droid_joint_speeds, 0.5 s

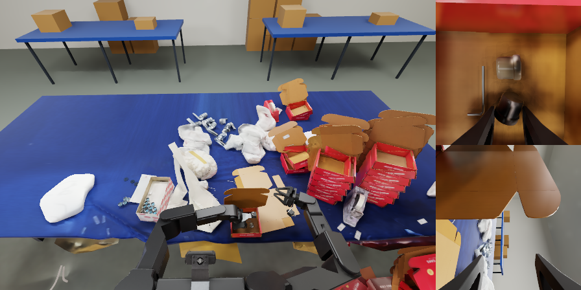R joints -41 63 50 -68 17 -13 -67, 487 -372 200, 41 91 0, -1 0 100, 50. L joints 61 3 -86 73 59 -13 -61, 385 -196 27, 1 -42 -91, -100 -3 0, 27. Camera -82 -64 1146, 70 1 -71, -1 -100 -2

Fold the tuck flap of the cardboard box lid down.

[0.00, 0.00, 0.00, 0.00, 0.00, 0.00, 0.00, 0.50, 0.12, -0.09, 0.14, 0.26, 0.16, 0.08, -0.18, 0.64]
